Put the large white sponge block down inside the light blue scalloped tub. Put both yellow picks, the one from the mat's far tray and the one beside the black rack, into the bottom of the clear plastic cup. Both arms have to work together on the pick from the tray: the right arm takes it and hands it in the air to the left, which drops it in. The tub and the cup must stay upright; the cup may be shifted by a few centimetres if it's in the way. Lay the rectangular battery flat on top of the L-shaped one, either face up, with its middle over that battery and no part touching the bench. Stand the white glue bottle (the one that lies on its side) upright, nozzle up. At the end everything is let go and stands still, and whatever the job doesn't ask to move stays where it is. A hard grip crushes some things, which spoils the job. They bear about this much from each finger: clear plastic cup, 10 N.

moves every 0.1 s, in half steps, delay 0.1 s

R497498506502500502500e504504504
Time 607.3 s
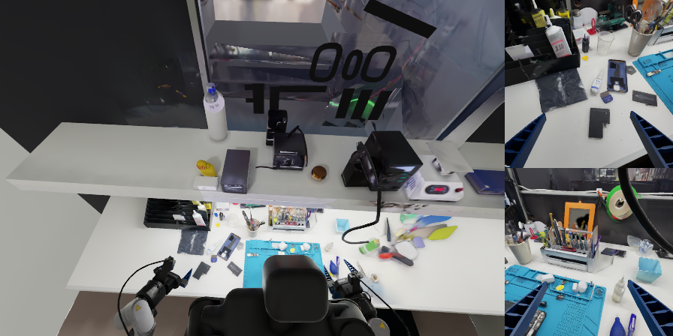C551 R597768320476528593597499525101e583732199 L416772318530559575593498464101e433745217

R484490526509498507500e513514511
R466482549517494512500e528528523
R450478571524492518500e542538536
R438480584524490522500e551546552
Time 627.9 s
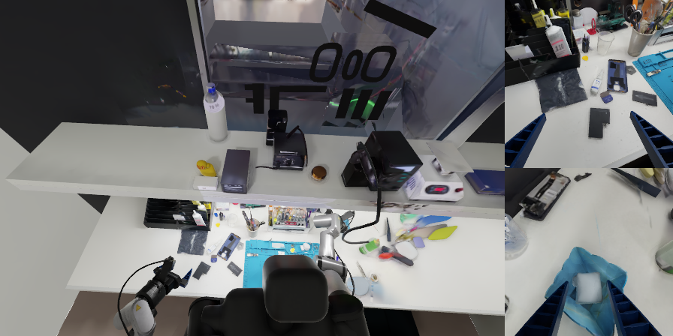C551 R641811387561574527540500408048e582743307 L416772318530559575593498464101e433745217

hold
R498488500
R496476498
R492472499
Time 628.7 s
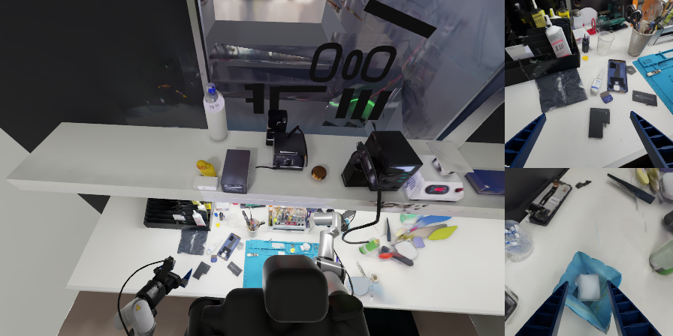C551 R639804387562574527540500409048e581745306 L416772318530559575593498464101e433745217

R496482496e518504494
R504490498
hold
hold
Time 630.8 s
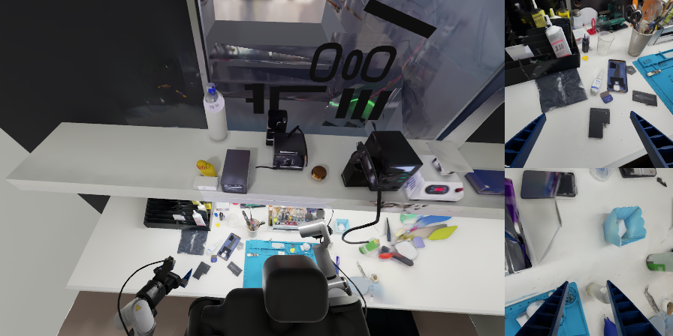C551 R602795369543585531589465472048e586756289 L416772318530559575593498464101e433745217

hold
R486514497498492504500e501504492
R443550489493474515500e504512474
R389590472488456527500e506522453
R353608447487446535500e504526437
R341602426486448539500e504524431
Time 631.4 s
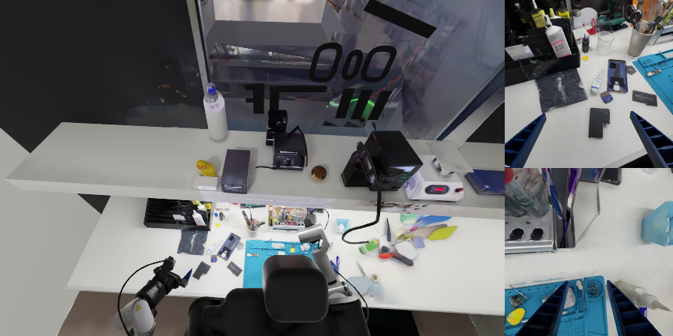C551 R581810365518592535598481501048e587759282 L416772318530559575593498464101e433745217

R356580419487458537500e502518440
R404548441492476527500e500512458
R461520471497492510500e500504482
R491504495
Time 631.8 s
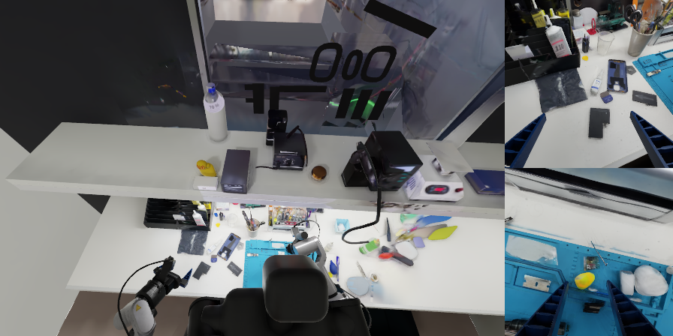C551 R561821353494595530598500522048e587762274 L416772318530559575593498464101e433745217

hold
hold
hold
R498504502500492502460 L500500500500500500460
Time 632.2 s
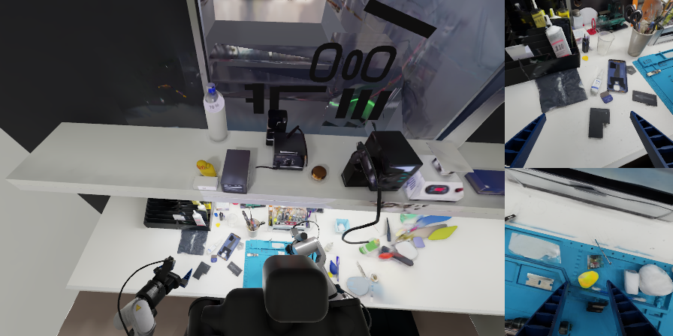C551 R561821353494595530598500522048e588762273 L416772318530559575593498464101e432744216

R498508502500486500460 L500500500500500500460
R504508502500486500466 L500500500500500500460e486472481
R500504500500490500485e523492508 L500500500500500500460e482466476
R502506502500492500500e523492508 L501504494498500500465
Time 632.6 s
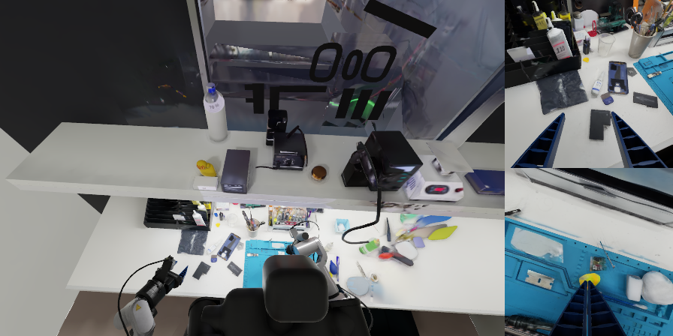C551 R560822353490595529595500530000e590761274 L416771317530559575593498464039e431743215

R500508502500488500500 L500500500500500500481
R502508502500490500500 L500498502500500500495
R500506502500490498500 Le484470483
R500506500500488500500 Le484470481
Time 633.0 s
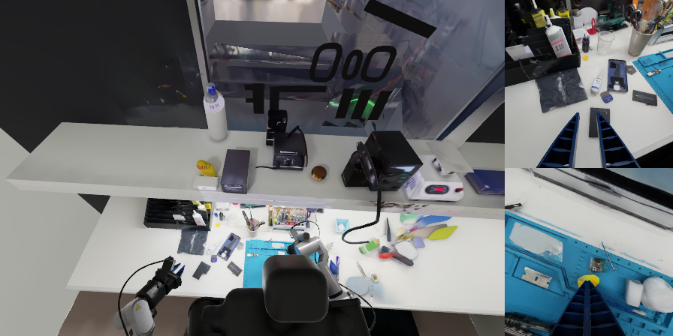C551 R561824354489595529593500537000e593760275 L416771318530559575593498464020e430741214

R498506500500488500500 L502504496
R502506500500492500500
R500506502500492500500
R500506502500490500500
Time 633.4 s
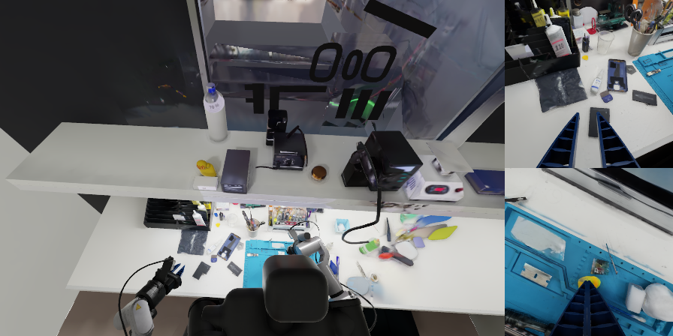C551 R560825354486595528590500544000e594759275 L416772317530559575593498464020e429738212

R500506502500490500500
R500506502500490500500 Le493486493
R500506500500490500500 Le493486493
R500504498
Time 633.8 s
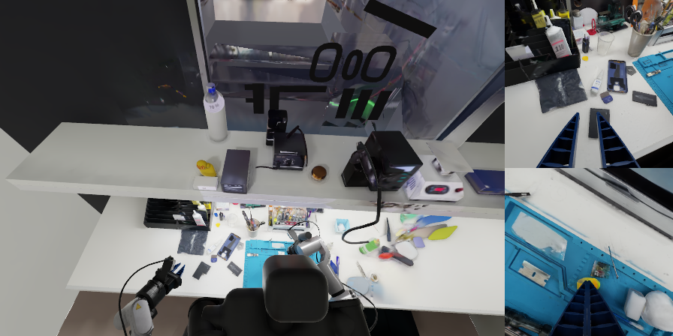C551 R560826354484595527586500551000e595759276 L416772317530559574593498464020e429737212

R502504498
R502504498
R502504498
R502504498
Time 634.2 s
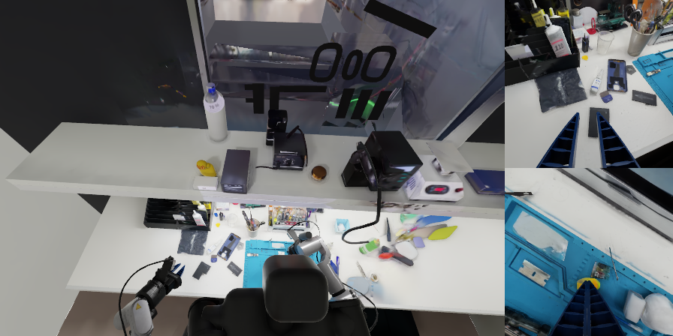C551 R560826354484595527586500551000e596758276 L416771317530559575593498464020e428736211

R502504496
R502504496
R502504496
R502504496
R502504496
R502504498
R502504498
R502504496
R506504497
R508504499
R512504499
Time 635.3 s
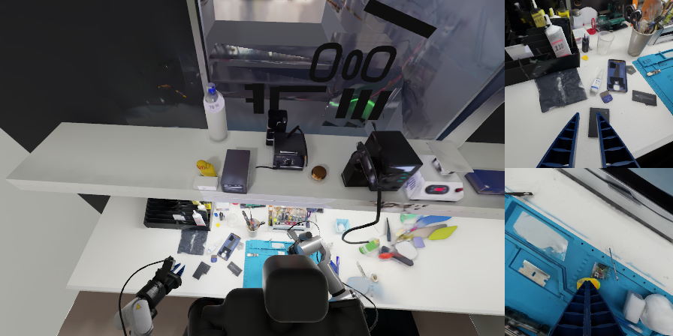C551 R560826355483595527586500552000e596758276 L416771317530559575593498464020e428736211

R514504499
R514504499
R512504499
R512504499
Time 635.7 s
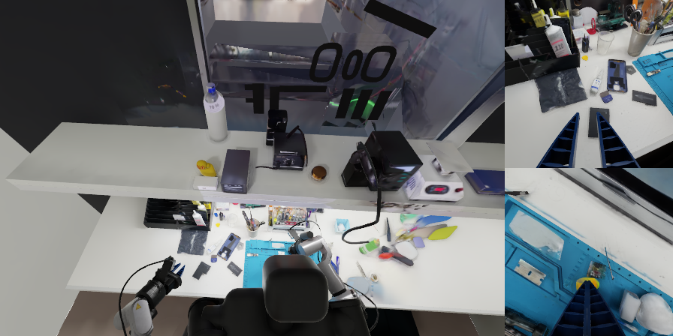C551 R562826355483595527586500552000e597758276 L416771317530559575593498464020e428736211

R514504499
R514504499
R514504499
R512504499
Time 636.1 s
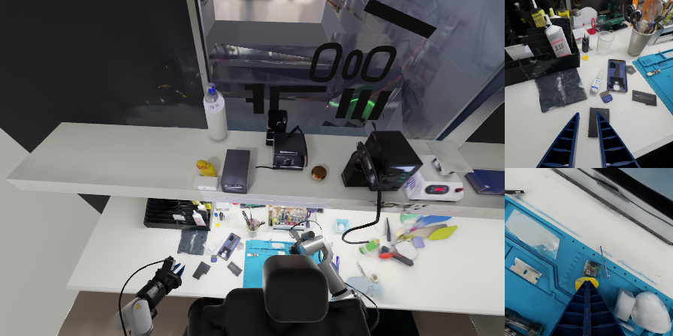C551 R563826355483595527586500552000e597758276 L416771317530559575593498464020e428736211

R512504499
R512504499
R512504499
R508504497
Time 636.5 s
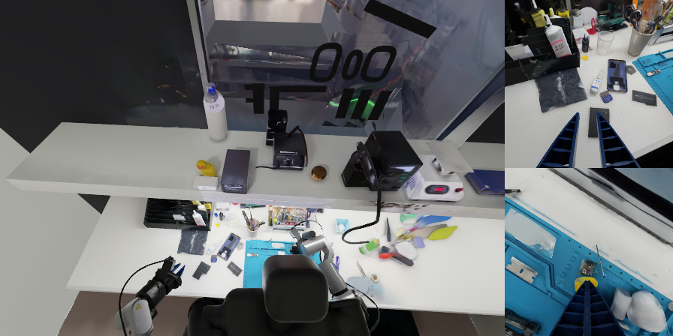C551 R564826356483595527586500551000e598758276 L416771317530559575593498464020e428736211

R506504497
R506504497
R506504497
R506504497
R506504497
R506504497
R506504497
R506504497
R506504497
R506504497
R506504497
R504494496498502498538
R502484496498502498538
R500486500500500500528
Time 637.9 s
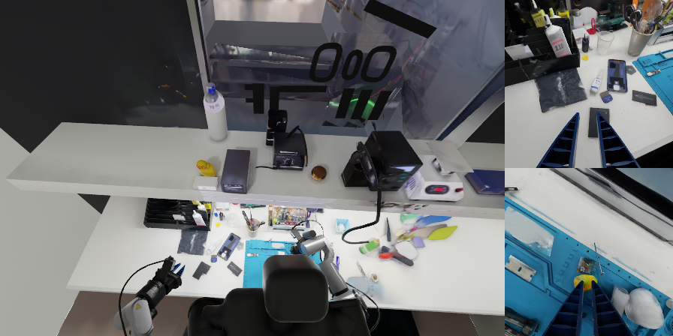C551 R565825355484595526586500551029e598757277 L416771317530559575593498464020e428736211

R498490504502500500509
R500496502
hold
hold
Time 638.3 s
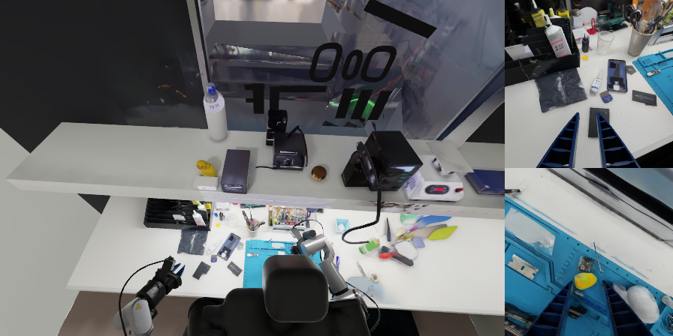C551 R565824355485595527586500551037e598757277 L416771317530559575593498464020e428736211

hold
R498502500
R498504502
R496508502
R496508502
R496508500
R496506502
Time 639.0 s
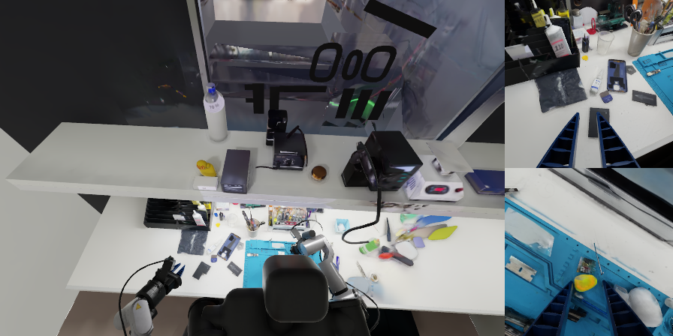C551 R565825356485595527586500551037e598757277 L416771317530559575593498464020e428736211

R496508500
R496508502
R496506500
hold
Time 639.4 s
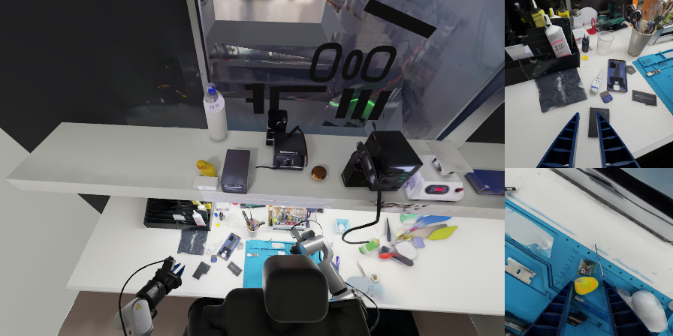C551 R564827356485595527586500551037e597758277 L416771317530559575593498464020e428736211

hold
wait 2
R498502498500500500487
R500502498500500500487
R502502498498500500492
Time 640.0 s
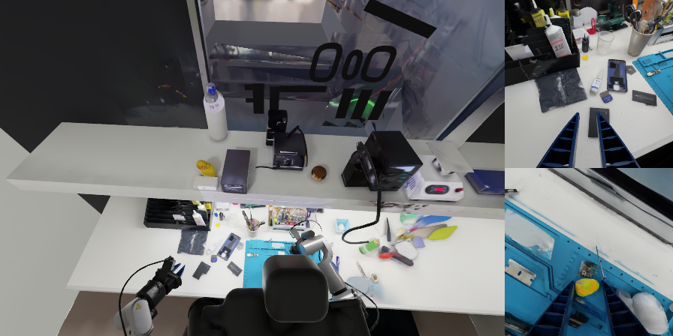C551 R564827356484595527586500551029e597758277 L416771317530559575593498464020e428736211

hold
R502502500500500500495
R502502498500500500495
R502498500500500500506
R500494500
R500482500
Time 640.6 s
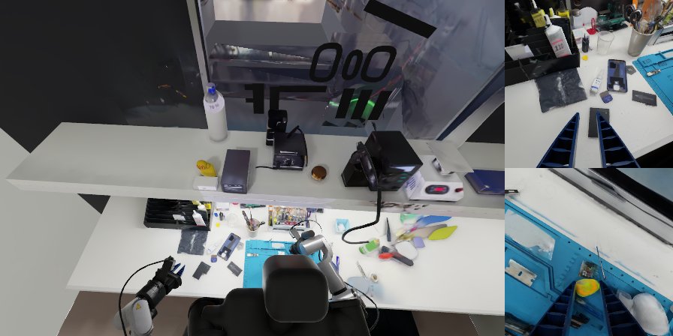C551 R564826356484595527586500551029e597758277 L416771317530559575593498464020e428736211

R500470502
R501468506
R501478508
R501490506
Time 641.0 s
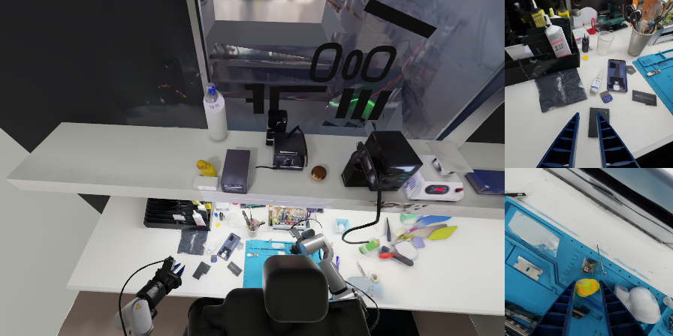C551 R564822356484595526586500551029e598757277 L416771317530559575593498464020e428736211

R500494504
R500494504
R500494504
R502494504
R500496502
hold
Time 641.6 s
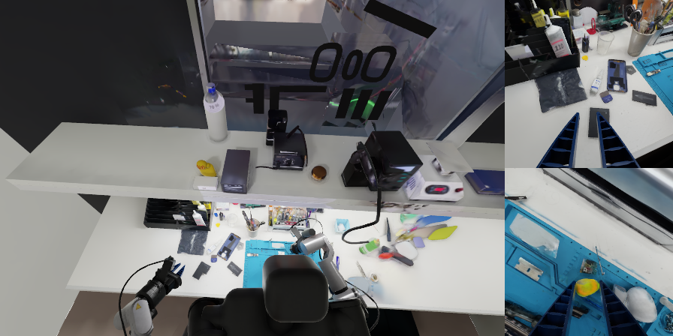C551 R564822356484595527586500551029e598757278 L416771317530559575593498464020e428736211

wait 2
R483492510506492499500e498500504
R433472534522470502500e493498513
R367440557543442504500e488498521
R306408554559422505500e483496530
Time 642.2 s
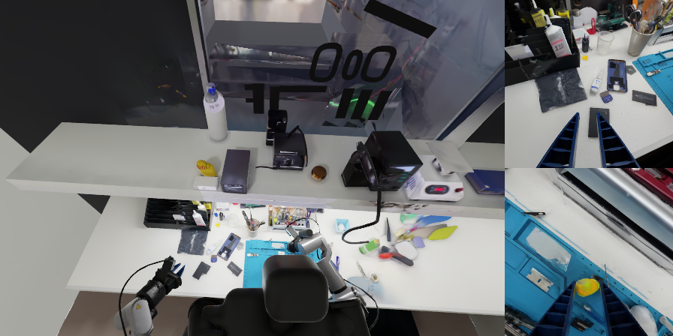C551 R551816363476590537573491568029e596757280 L416771317530559575593498464020e428736211

R262380530569408506500e479494534
R242364488573404509500e477494534
R254358444574410513500e479494530
R289368413566420514500e482494524
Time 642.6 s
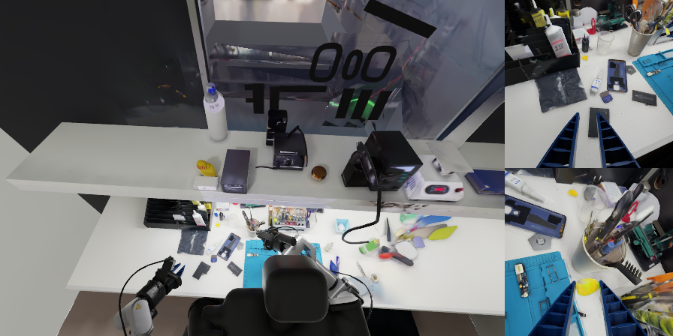C551 R501788363440562551521451584029e593756286 L416771317530559575593498464020e428736211

R343396406549438513500e486494519
R408436434529464509500e491496513
R465476469512486503500e496498504
R491494493
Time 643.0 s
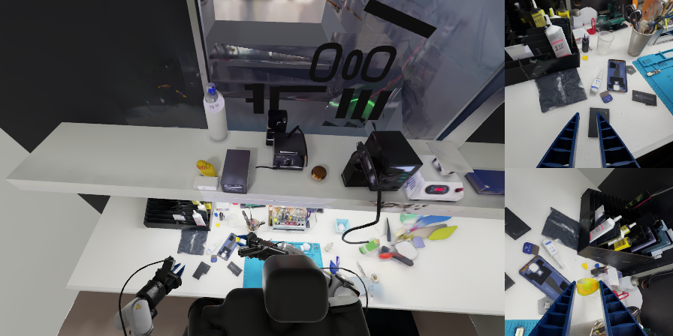C551 R479774350423546544501432573029e591755289 L416771317530559575593498464020e428736211

hold
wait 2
L509502509502502496500e499506506
L533506529501506484500e490518525
L570510558499510470500e479532552
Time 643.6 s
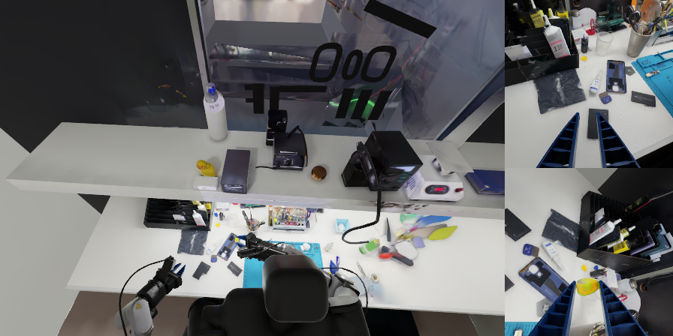C551 R479773349422545544501432573029e591755289 L419772320534558574592493462020e427738215

L604510579498518460500e473542575
L629506586494524456500e469546595
L640500585490528455500e470542611
L648492577486532459500e473532619
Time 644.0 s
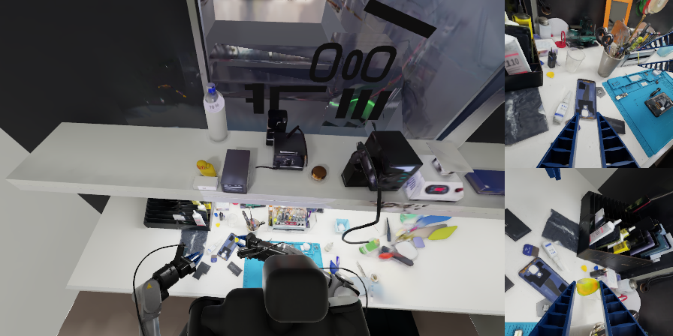C551 R479774349422545544501431573029e591755289 L443774336561546564579464451020e422745231

L642490563481534468500e477522621
L627488546480534476500e482510614
L603488533482528484500e489502597
L574490521485520491500e493498573
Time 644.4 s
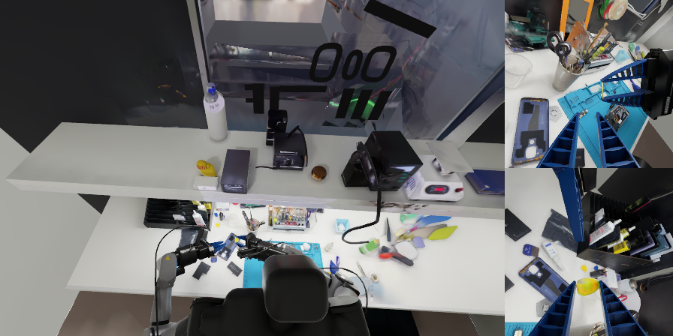C551 R479774349422545544501431573029e591755289 L469772346581540542559442443020e418749252

L543494512491512495500e496496545
L516496504498506498500e498498520
L504500502
hold
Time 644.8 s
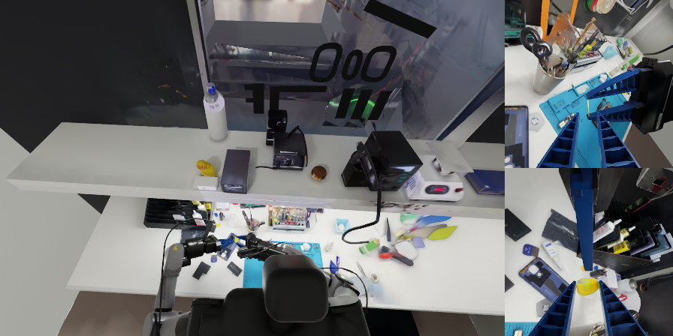C551 R479774349422545544501431573029e591755289 L475771347584540536554439442020e417748259

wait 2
L504502502
L508504503
L510504503
L510504503e488490501
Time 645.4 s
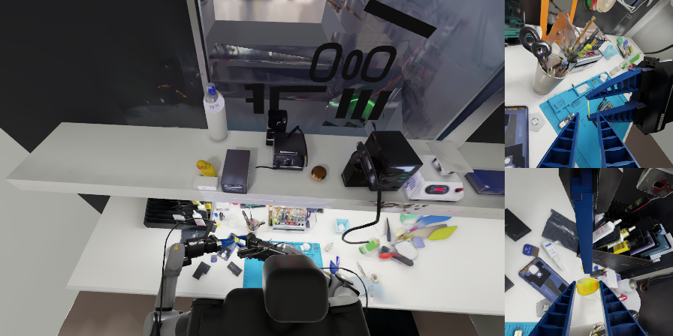C551 R479774349422545544501431573029e591755289 L475772348584541536554439442020e417748260

L510504503e486486499
L506506499
L506504499
L506502501
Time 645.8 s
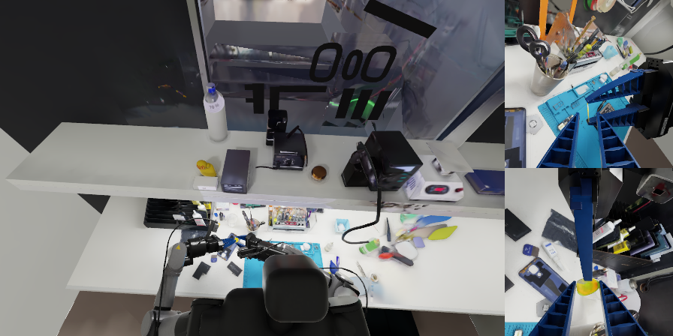C551 R479774349422545544501431573029e591755289 L477773348584540536554439442020e416747260

L506502503
L508502503
L508502503
L508502503
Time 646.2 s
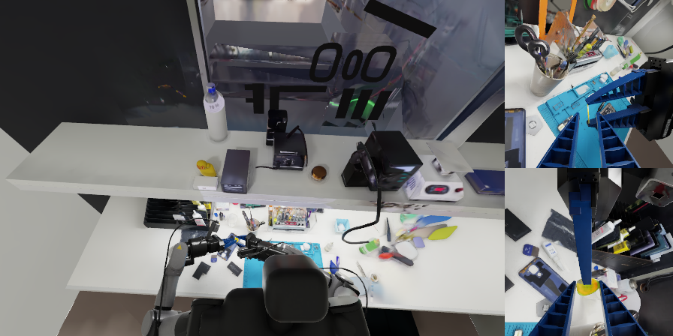C551 R479774349422545544501431573029e591755289 L478774348584541536554439442020e416747260

L506502503e494496503
L506502503e494494503
L506504501
L504502502
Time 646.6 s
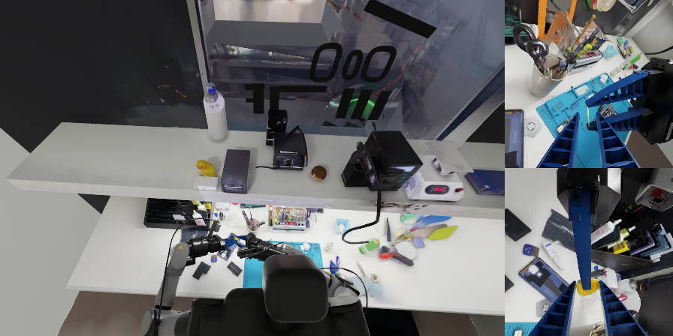C551 R479774349422545544501431573029e591755289 L479774349584540536554439442020e416747260

hold
hold
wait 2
L502500502500500500480
L502500500500500500480
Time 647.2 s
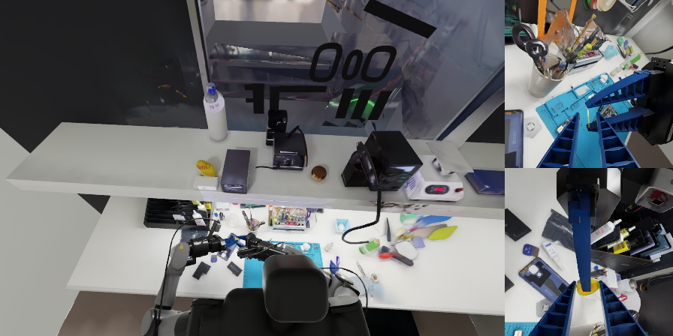C551 R479774349422545544501431573029e591755289 L480774349584540536554439442008e416747261

L500500500500500500492
hold
hold
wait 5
R500500500498500500532
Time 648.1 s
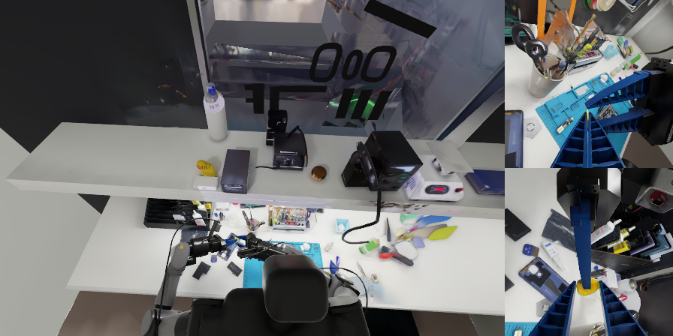C551 R479774349422545544501431573029e591755289 L480774349584540536554439442001e416747261

R500500500498500500532
R502500502500500500521
R502502502500500500505
hold
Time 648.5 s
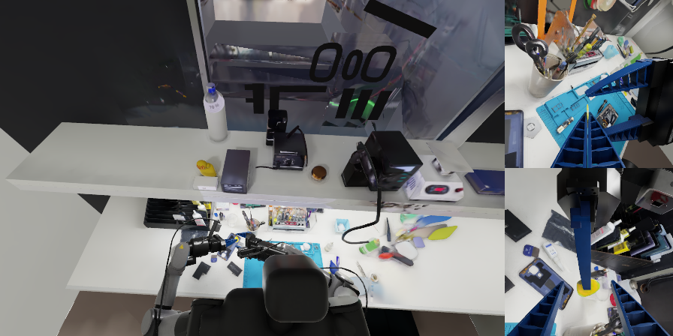C551 R479773349422545544501432573059e591755289 L480774349584540536554439442001e416747261

hold
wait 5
R506500501e506500497
R526502502502500500500e528492495
R550506501506500499500e556482493
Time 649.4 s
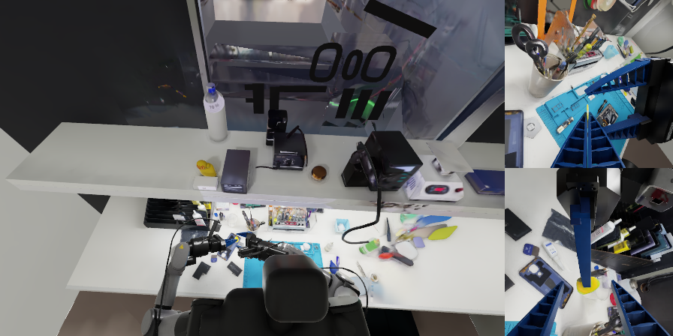C551 R481773350422545544501431572059e595753289 L480774349584540536554439442001e416747261

R570508500508498499500e579470489
R584508492506496499500e593458485
R595506487506496497500e599444481
R597502481506496497500e598434477
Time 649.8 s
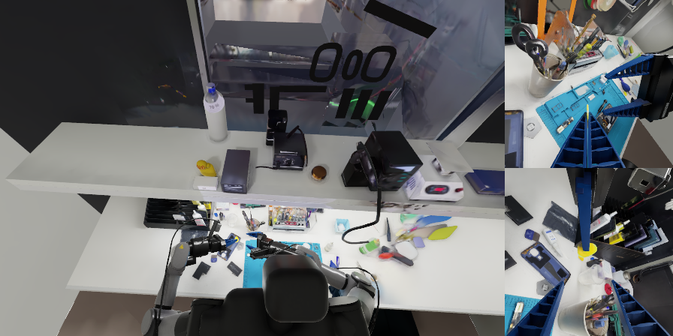C551 R497774349421542545500427569059e610745286 L480774349584540536554439442001e416747261

R592496475504494498500e590426476
R582494470502494498500e578426475
R568492474502496498500e560432478
R550494475e543446482
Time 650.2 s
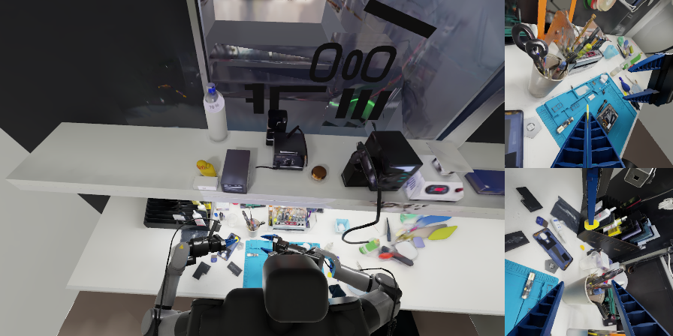C551 R514772345420542543497425566059e626732282 L480774349584540536554439442001e416747261

R531496483500498498500e525466488
R511500489e510486495
R502502496
R498502496
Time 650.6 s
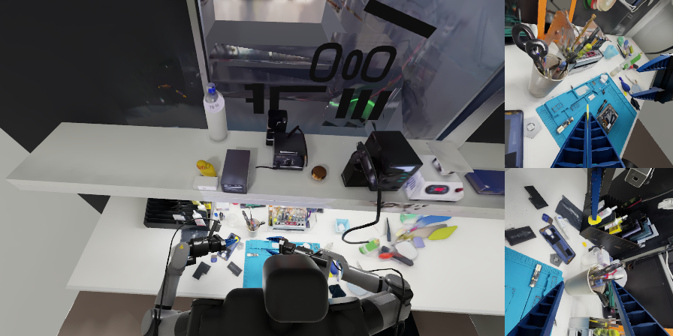C551 R518771343420542542496425566059e630727280 L480774349584540536554439442001e416747261

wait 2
L500502502e500500502
L497508510507502505500e503502510
L496518522513506513500e506504520
L495526535520510518500e509504533
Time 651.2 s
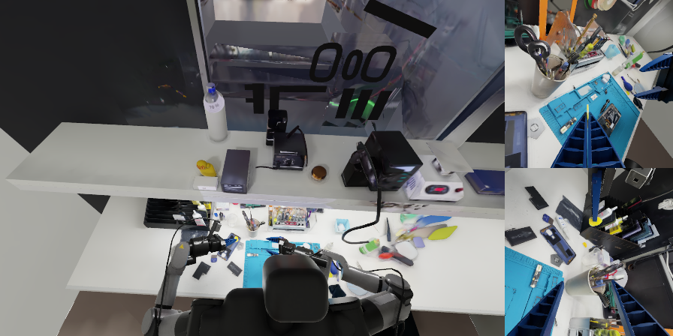C551 R518772343420542542495425566059e630727280 L479776351583542537556444438001e416747263

L492532543524512524500e512504541
L490536549527516528500e517504549
L491538555529520531500e519502558
L492540561531522535500e522498562
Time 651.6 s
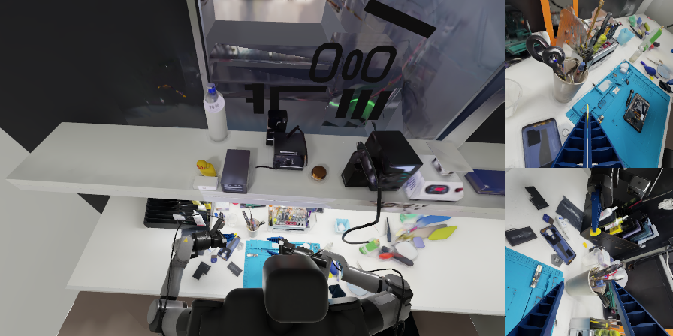C551 R518772343420542542496425566059e630727280 L476784361577552537556470423001e420748272

L492540563532526539500e524496566
L492540563532532541500e529492570
L494536563530534541500e531488571
L493532559528536542500e533482569
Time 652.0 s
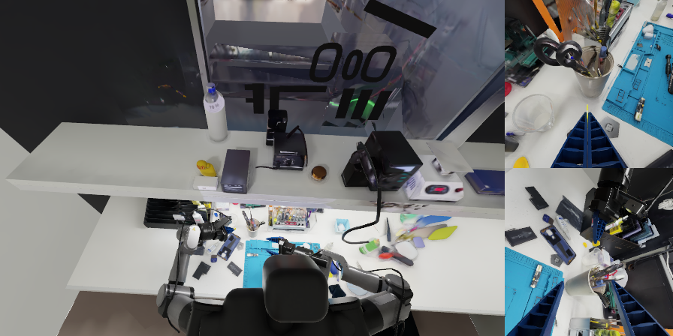C551 R518772343420542542496425566059e630727280 L473794373567566534541505409001e425746285

L493526557528538544500e532478567
L491520555524538542500e534476565
L490516549522540540500e536472561
L490510545520538538500e533472555
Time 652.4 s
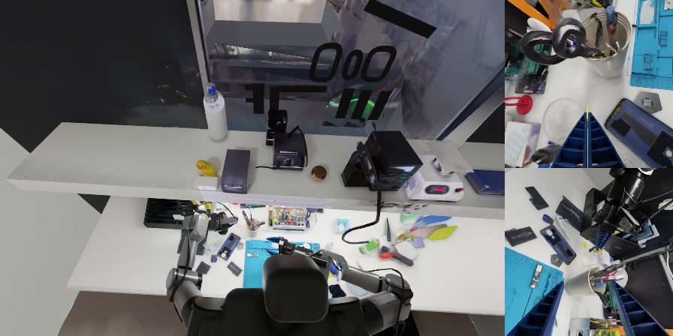C551 R518772343420542542496425566059e630727280 L470799384554579530508531405001e432742298

L490504539515536537500e533472549
L489500533513534533500e530472543
L491496529511528529500e525474536
L492496523506522524500e521478528
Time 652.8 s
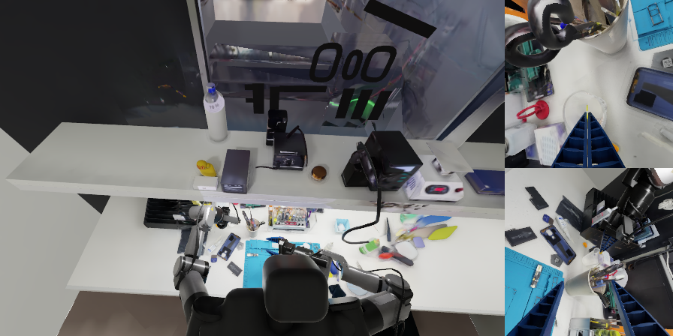C551 R518772343420542542496425566059e630727280 L467800391540587527477538411001e437737306

L496496516505518516500e516482523
L497496510503510510500e509490511
L496498504500504504500e505496506
hold
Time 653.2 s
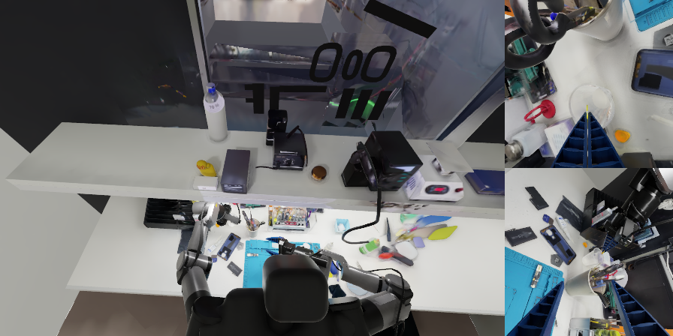C551 R518772343420542542496425566059e630727280 L467800393536590525466538414001e440734310

hold
hold
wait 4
L502506502e504500502
L505522510e513498507
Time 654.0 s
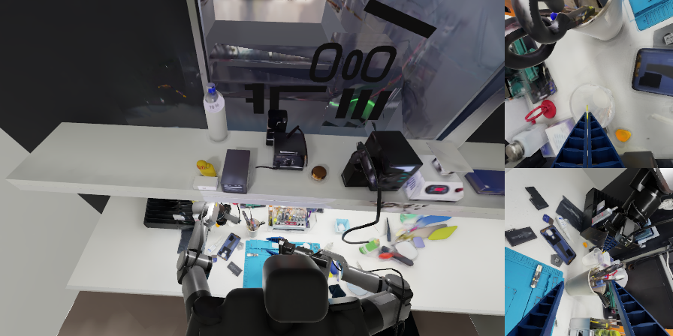C551 R518772343420542542496425566059e630727280 L467800393536590525466538414001e441734311

L505538516e523492514
L507548513e530490517
L507546509e528492516
L504530504e519494510
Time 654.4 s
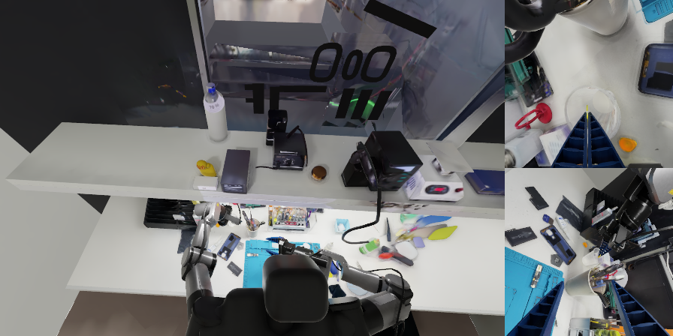C551 R518772343420542542496425566059e630727280 L468809396536590525466538414001e445732313

L502510502e506500501
hold
hold
hold
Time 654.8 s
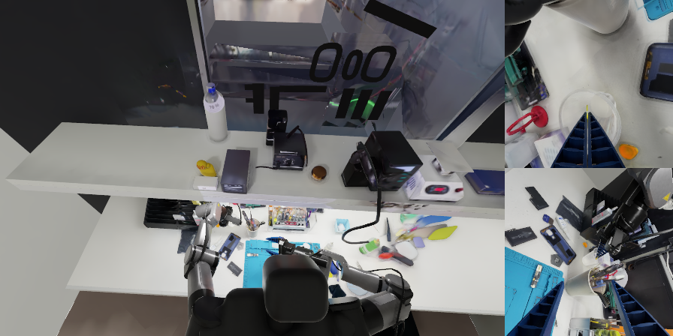C551 R518772343420542542496425566059e630727280 L468810396536590525466538414001e447732314

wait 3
L500500500500500500514
L500500500500500500509
hold
hold
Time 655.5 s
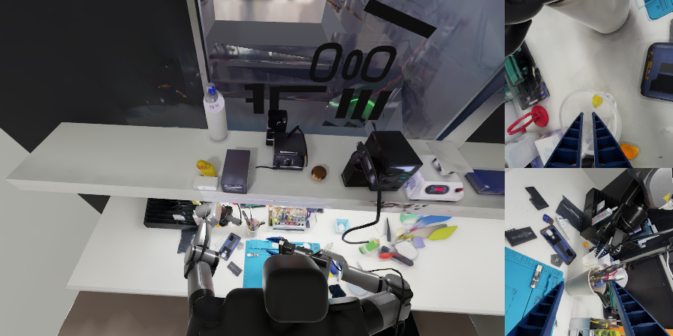C551 R518772343420542542496425566059e630727280 L468810396536590525466538414009e447732314

hold
hold
hold
L498490498
